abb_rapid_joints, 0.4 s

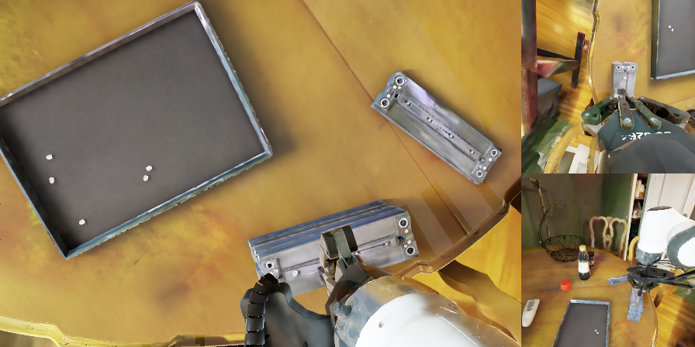R joints 0 6 8 -150 -3 156 83, 427 61 107, -1 0 -100, 96 29 -1, 4. Camera 583 223 681, -9 -15 -98, 2 -99 15
MoveAbsJ [-0.4,5.8,8.1,-150.1,-3.3,156.2,82.7], vmax, fine, tool0;
g_MoveTo 4.2;

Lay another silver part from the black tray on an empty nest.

MoveAbsJ [-0.1,6.9,8.0,-148.4,-4.1,155.5,83.3], vmax, fine, tool0;
g_MoveTo 0.2;
